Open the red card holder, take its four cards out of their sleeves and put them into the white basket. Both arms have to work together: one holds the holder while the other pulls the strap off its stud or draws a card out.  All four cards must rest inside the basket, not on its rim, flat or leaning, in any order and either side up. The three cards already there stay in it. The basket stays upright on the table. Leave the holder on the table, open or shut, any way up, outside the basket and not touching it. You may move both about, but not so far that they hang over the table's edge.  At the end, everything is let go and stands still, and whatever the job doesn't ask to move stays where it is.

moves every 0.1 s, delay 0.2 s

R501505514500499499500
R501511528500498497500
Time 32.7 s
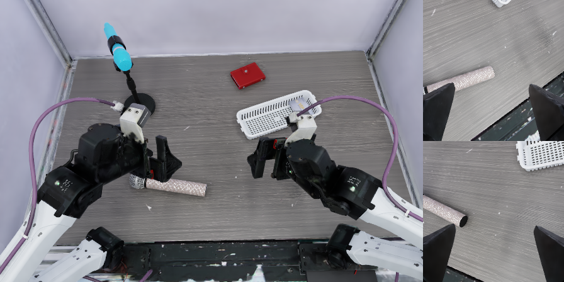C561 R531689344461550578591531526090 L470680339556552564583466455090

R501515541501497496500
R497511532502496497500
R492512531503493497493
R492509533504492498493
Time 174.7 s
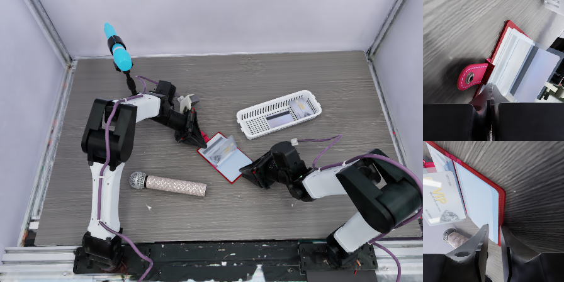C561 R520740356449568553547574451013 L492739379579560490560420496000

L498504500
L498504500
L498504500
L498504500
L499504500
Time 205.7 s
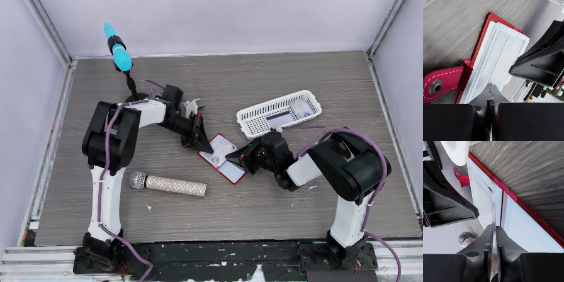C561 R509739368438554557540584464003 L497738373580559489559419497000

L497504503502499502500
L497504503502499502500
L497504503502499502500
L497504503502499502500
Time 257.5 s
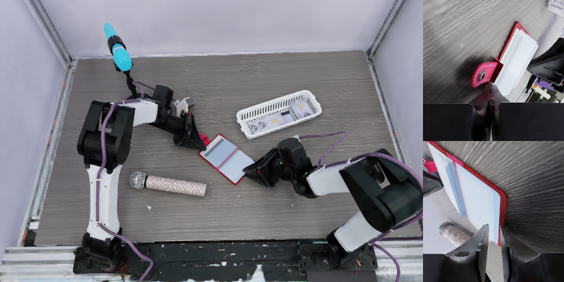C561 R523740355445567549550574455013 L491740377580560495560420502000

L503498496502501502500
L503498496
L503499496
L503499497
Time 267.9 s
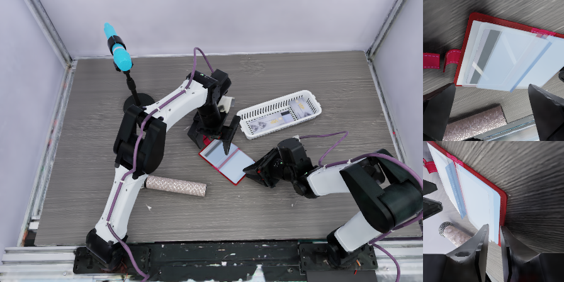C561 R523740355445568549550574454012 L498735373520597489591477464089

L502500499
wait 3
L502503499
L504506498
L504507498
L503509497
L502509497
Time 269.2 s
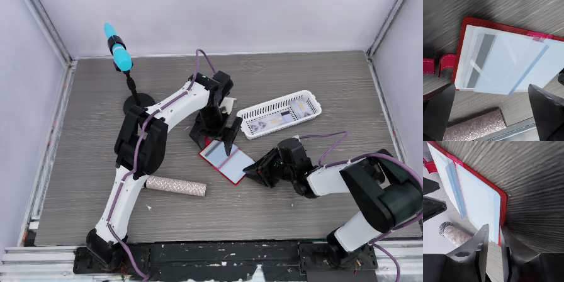C561 R523740355445568549550574454012 L500736372520597490590477463089

L502507495
L503507493
L503506493
L503505493
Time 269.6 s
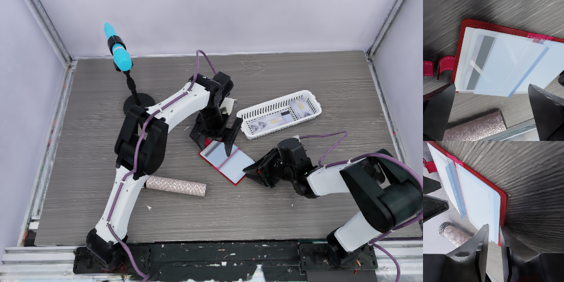C561 R523740355445568549550574454012 L500737372520597490590477462089

L503504494498498501500
L502504495498497501500
L501504496498497501500
L500504497499497500500
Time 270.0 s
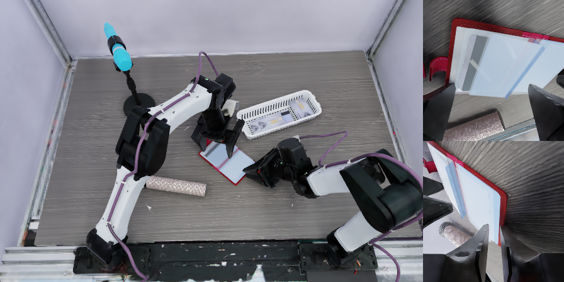C561 R523740355445568549550574454012 L501737371520597489589477462089

L499504498499497500500
L499504497
L499503497
L499503497
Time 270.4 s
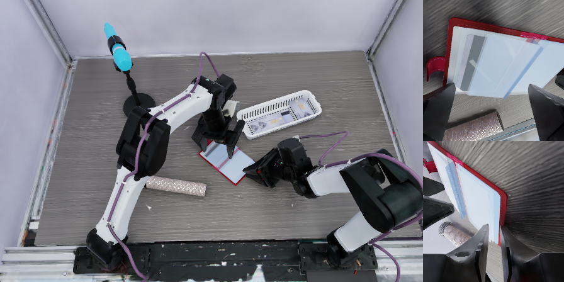C561 R523740355445568549550574454012 L501737371520597489590477462089

L499503497
L499503497
L499503497
L499503497
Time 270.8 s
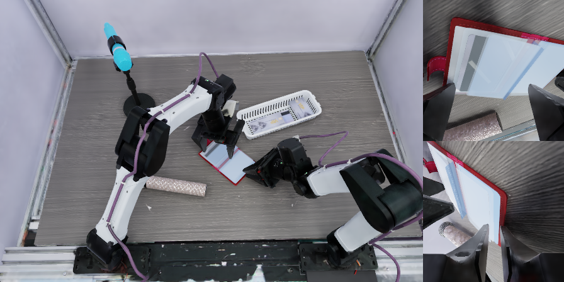C561 R523740355445568549550574454012 L501738371520597491590478463089

L499503497
L499503496
L499498498
L500494499
L500490499
L500486499
L498486498498493497495
L498485499499485494495
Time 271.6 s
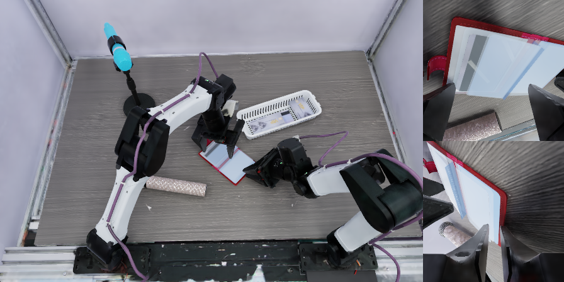C561 R523740355445568549550574454012 L501737371520597490591478464089

L497484500499479492490
L498483499500475490494
R502498499 L499481506502473488490
R504495497 L500479510503471487494
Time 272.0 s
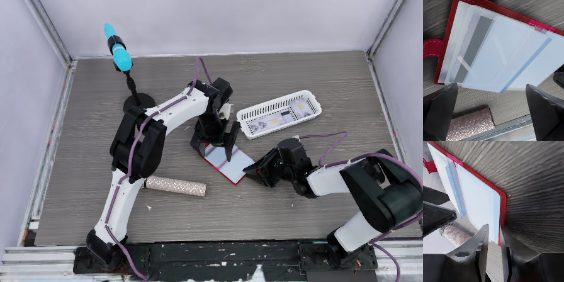C561 R523740355445568549550574454012 L500737366522597488594476476081

R504489497 L504477512506471486490
R504484496 L507477513508471486494
R502480500 L508480510509472486491
R499479504 L508481510509471487494
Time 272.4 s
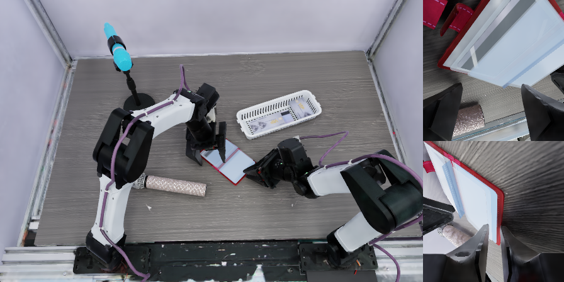C561 R524740354445569548550573453012 L497737363530595492596471503070

R494484509 L508482512509471487491
R490486512 L509482515510473487494
R490488512503500502500 L509482518510478489500
R491493511 L509484518510479491495
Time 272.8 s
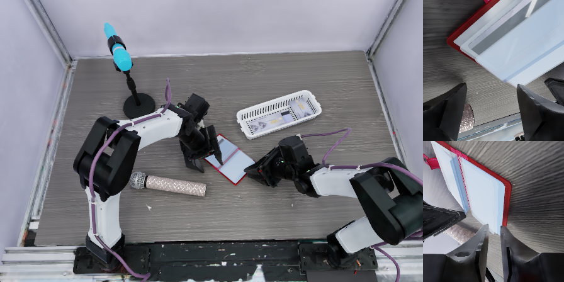C561 R523737355446569548551572453012 L496737359537593503589464527060

R493497510 L508485518511480492500
R492495511 L506486516510480493500
R491493512503501503500 L507487515511480493495
R492492513504501503500 L509487515511480493500
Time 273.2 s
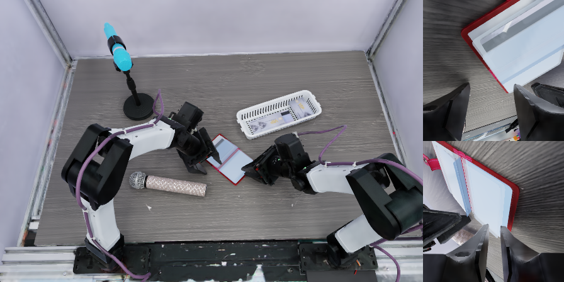C561 R522738355446570546552571453012 L496738359540591513580458543054

R493493512504501503500 L509488515511481494500
R494491511504501504500 L508487517510486495500
R494488511505501504500 L507487518509491497500
R495488510504501504500 L506487517508495498500
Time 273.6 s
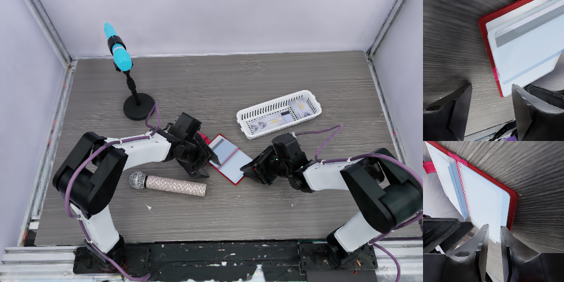C561 R521739356447571546553570452012 L497738357540589523570454555050

R495488509504501504500 L504488515507497499500
R495488509504501504500 L504488513507498499500
R496489508504501503500 L504488512507499499500
R496491507503501503500 L504488511506500499500
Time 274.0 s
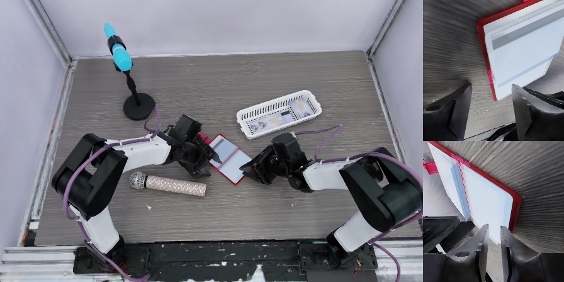C561 R521739357446570547552571453012 L497738359540588527566452558049

R498493505 L504489509505500499500
R499496503 L503491507504500499500
L503493506503500499500
L503494504
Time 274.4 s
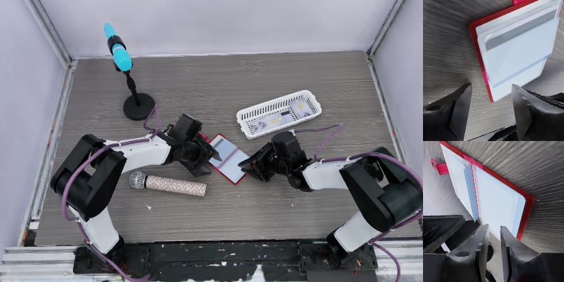C561 R519737359445568549550574454012 L497737361539587531565450557049

L503496503
L503497502
L502498501
hold
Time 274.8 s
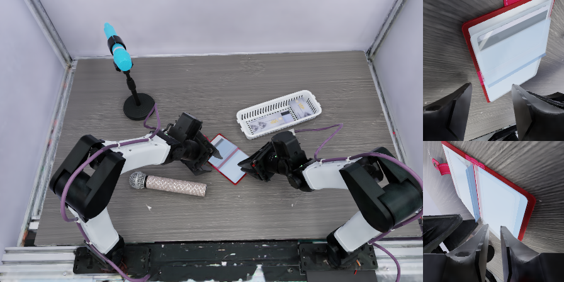C561 R519737359445567549550574454012 L498736362540586532565449556049

hold
hold
hold
R501502499 L502500504495498505514
R500504499 L505500508490495510514
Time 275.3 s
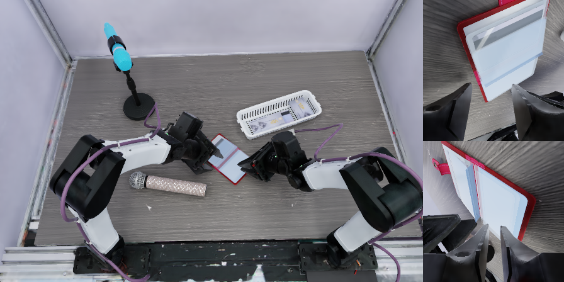C561 R519737359445567549550574454012 L498735362540586533565448556049

R501505498 L507501511486493515524
R502507497 L502513506481491519515
R503508496 L491525493480492519511
R504510494 L485530489479493519514
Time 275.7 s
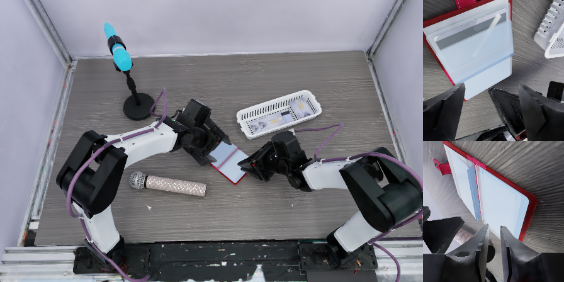C561 R519736359445567550549574455012 L504728369537587533565450557071

R505512492 L484529488481494517513
R506514491497499498500 L488525492483494516509
R506515490497499498500 L490524493484494515500
R506515491497499498500 L489523490486495513500
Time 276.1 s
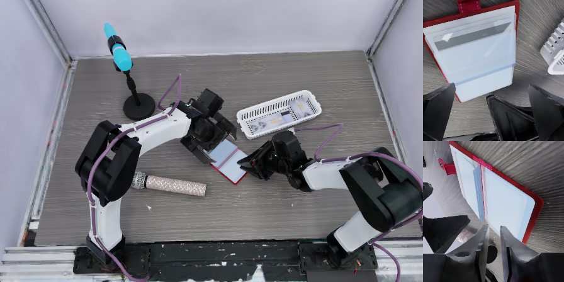C561 R519736360444565551548576456012 L505730371525594524567465566089

R507516490497499498500 L489523489488497510500
R508518489497499498500 L488524487490497508500
R507518489497499498500 L489522489492498507500
R506517490497499498500 L491521491493498506500
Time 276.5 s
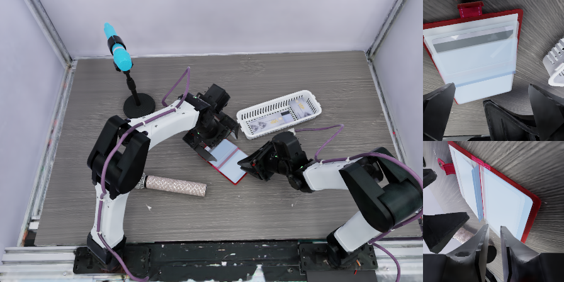C561 R519736360444565551548576456012 L505732372519597518567474569090

R505515491497499498500 L491520491493498506500
R504513491497499498500 L491519491494498506500
R505513491497499498500 L491519492494498505500
R505514491497499497500 L491518492494498505500
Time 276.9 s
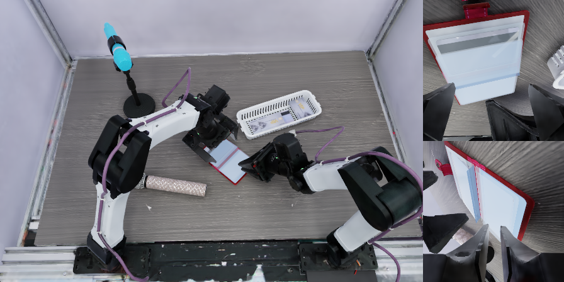C561 R520737359444565551548576456012 L505733371518597517567475570090

R504513491497499498500 L492517492494498505500
R503509494498499498500 L493512493495499504500
R503509494497499498500 L494508495497499503500
R504509494497499497500 L494508495497500503500
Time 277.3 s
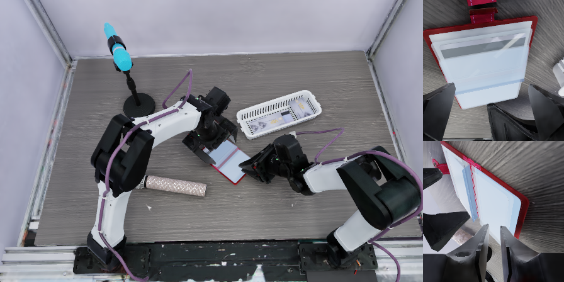C561 R520738359444565551548576456012 L504735371516598515567478571089

R504509494497499497500 L495508495497500503500
R504508494497499497500 L495507495497500502500
R504508494497500497500 L495507495497500502500
R504508494497500497500 L495507495498500502500
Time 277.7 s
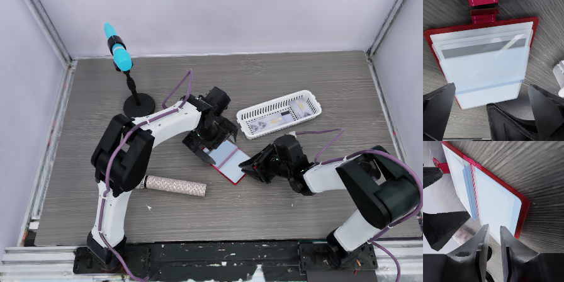C561 R520738359443564551548576457012 L504735371515598515566479572089

R503508494497500497500 L495507495498500502500
R504508494497500498500 L495507495498500502500
R503507495497500498500 L495507495498500502500
R504506496497500498500 L495507495498500502500
R503506495497500498500 L495507495498500502500
R503506496497500498500 L495506495
R502506495497500498500 L495507495498500502500
R502506496498500498500 L495507495498500502500
R502506496 L495507495498500502500
R503505497 L495507495498500502500
R504505497 L495507495
R503505497 L495507495
R503505496 L495507495498500502500
R503505496 L495507495498500502500
R503505497 L495507495
R504507496 L496503496
R505509495 L496500496
R506510494 L496497496
R506511493 L495495495
R504509495 L494495495
R504509495 L497491499
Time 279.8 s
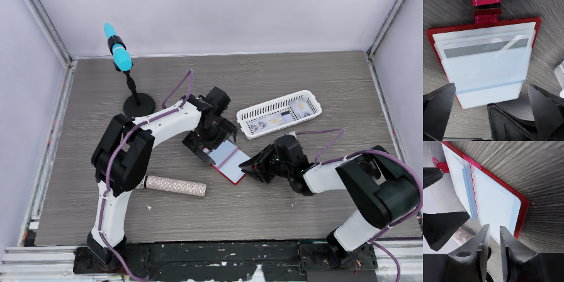C561 R520738358443564551548577457011 L503736370514598513566481572089

R504509495497500498500 L502487504504501496500
R504509495497500498500 L504488507506501495500
R504509495497500498500 L506488510506501494500
R504510494497500497500 L507491510506501494500
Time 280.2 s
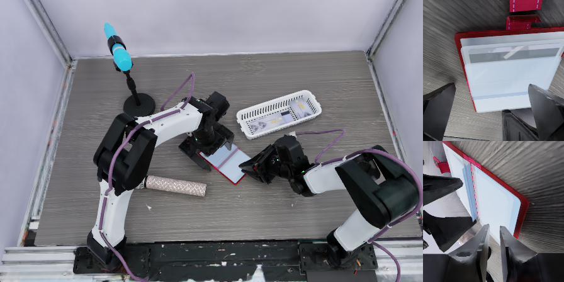C561 R520738358442563551548577458011 L500739366509599507567489573089

R504510494497500497500 L507492510506501495500
R504510494497500497500 L508493509506501495500
R505510495497501497500 L507493509506501495500
R505510495497501497500 L506493509506501495500
R505510495497500497500 L506493509506501495500
R505510495497501497500 L506493509506501495500
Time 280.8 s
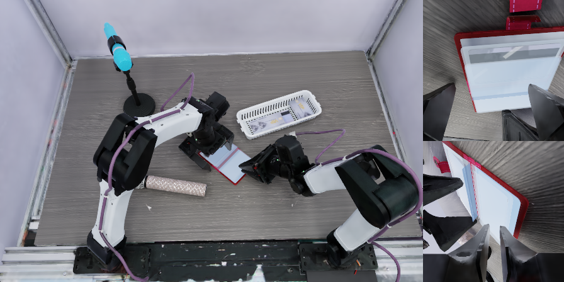C561 R520738358442563551547577458011 L500739366509599507567489573089

R505510494497501497500 L506493509505501495500
R505511493497500497500 L505493509505501495500
R505510495497501497500 L506493509505501496500
R505509496498501497500 L506493509505501495500
R505509495498500497500 L507493508505501495500
R505510495498501497500 L506493509505501495500
R505509496498501497500 L506493509505501495500
R505509495498500497500 L506493509505501495500
R506509496497501497500 L506493508505501495500
R505509496498501497500 L507493508505501496500
R504509495498500497500 L507493508505501496500
R505510495497500497500 L506493508505501496500
R505509496497501497500 L506493510505501495500
R505509496497501497500 L505493507506501495500
R505510494497500497500 L503494505506501495500
R505511494497500497500 L503494504505501495500
R505511494497500497500 L502494503505501496500
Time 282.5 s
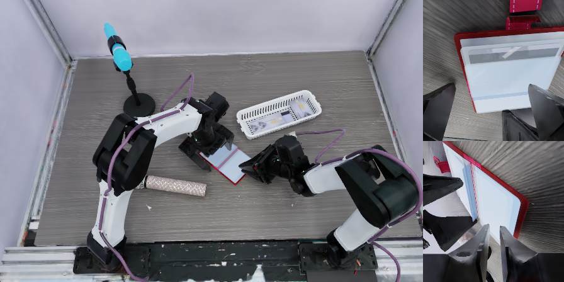C561 R520738358442563551547577458011 L500739366510599508567487573089

R505510494497500497500 L500494501504501497500
R505510494497500497500 L501493501504501497500
R505510494497500497500 L501491502503501497500
R505510494497500497500 L501491502503501497500
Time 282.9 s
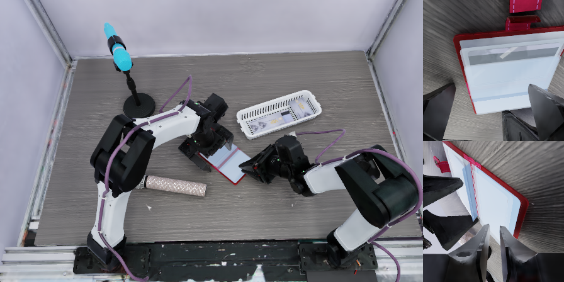C561 R520738358442563551547577458011 L500740366511599510567485573089

R504510494497500497500 L501491503503501498500
R504510494497500497500 L502491504503501498500
R504510494497500497500 L503491505503501498500
R505510494497501497500 L504491506503501498500
R505510494497501497500 L504491507503501498500
R505510495497501497500 L504491507503501498500
R505509496498501497500 L504491506503501498500
R505509496498501497500 L504491506503501498500
R505510495498501497500 L504492506503501498500
R505509496498501497500 L504492506503501498500
R506509496498501497500 L504492506503501498500
R506509496498501497500 L504492506503501497500
R505509496498501497500 L505492507503501497500
R505509496498501497500 L505493507503500497500
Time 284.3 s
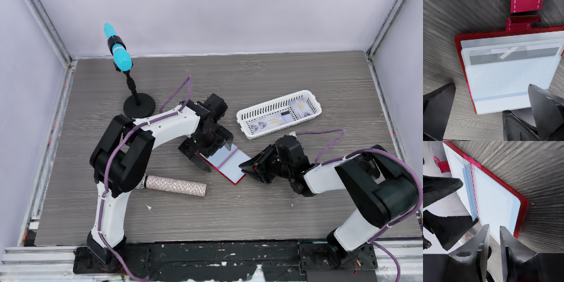C561 R520738358442563551547578458011 L500740366511599510567485573089

R505509496497501497500 L506493506503500497500
R506509496498501497500 L505494505502500497500
R505509496498501497500 L504495504
R505510495497501497500 L503495503
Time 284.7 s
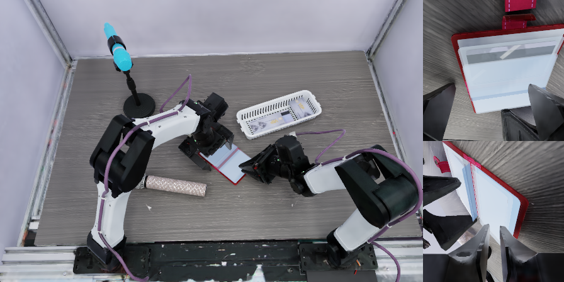C561 R520738358442563551547578458011 L500739367511599511567484572089

R505509496498501497500 L503496501
R505509496498501497500 L503497501
R505509496497501497500 L502497500
R505509496498501497500 L501497500
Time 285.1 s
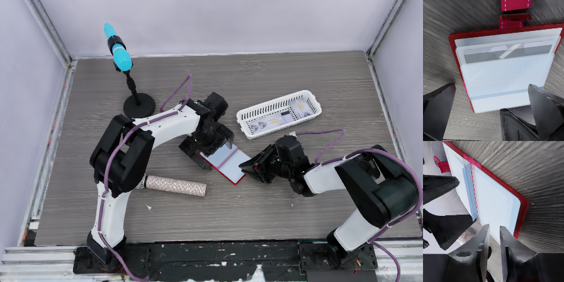C561 R520738358442563551547578458011 L501739367512599511567484572089

R506509496497501497500 L501497500
R506510495497501497500 L500498500
R505509496498501497500 L500498499
R505510495497501497500 L500498500
R505510495497501497500 L500498499
R505509496498501497500
R505509496497501497500
R505509496498501497500
R505509496498501497500
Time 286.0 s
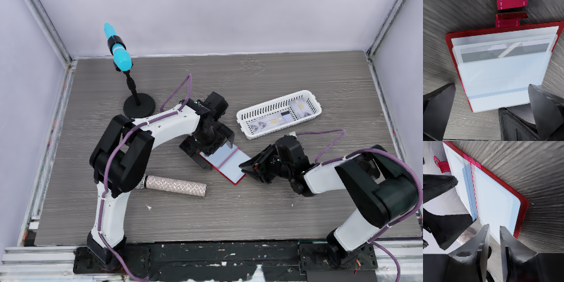C561 R520738358442563551547578458011 L501738368513598512567482572089

R505510495497501497500 L499502499
R505509496498501497500 L499502499
R505509496498501497500 L499502499
R505510496497501497500 L499502499
R505509496498501497500 L499502499
R506509496498501497500 L499502501
R505510495497501497500 L500502503
R505509496498501497500 L500502504
R505509496498501497500 L501502505
R505510496497501497500 L502502506
R505509496498501497500 L503503507
R505509496497501497500 L503504507
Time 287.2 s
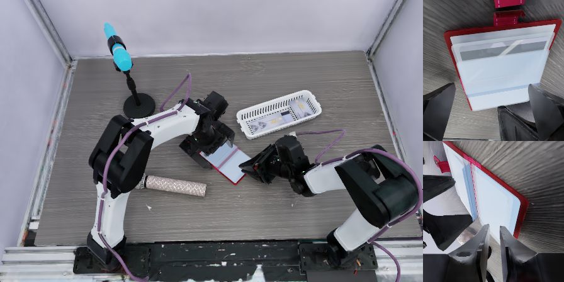C561 R520738358442563551547578458011 L502737368513598513567482572089

R505510495497501497500 L502507506
R505509496498501497500 L501509505
R506510495497501497500 L501511504498500502500
R506510496497501497500 L500512503497500503500
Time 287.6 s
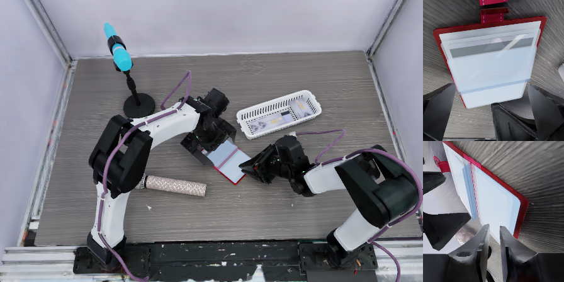C561 R520738358442563551547578458011 L503735370515598515567479571089

R505509497498501497500 L500511503497500503500
R505510495497501497500 L500511503497500503500
R505510495497500497500 L500511502497500502500
R505510495497501497500 L499512500497500503500
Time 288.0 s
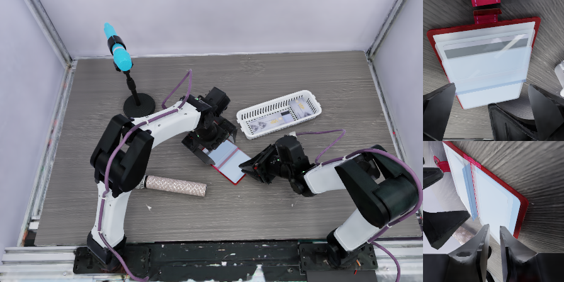C561 R520738358442563551547578458011 L504735371515598515567478571089

R505510495497501497500 L498512500497500503500
R505510494497500497500 L498512500497500503500
R505510495497501497500 L498512500497500502500
R505510495497501497500 L499511500497500502500
R504510494497500497500 L498511498497500502500
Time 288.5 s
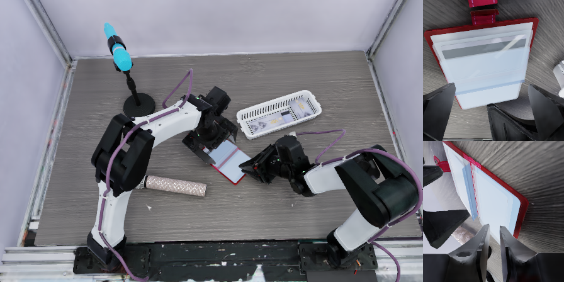C561 R520738358442563551547578458011 L504735371515598515567479571089

R505510495497501497500 L498510498
R505510495497501497500 L498509498
R505510495497501497500 L498509498
R505510495497501497500 L498509498
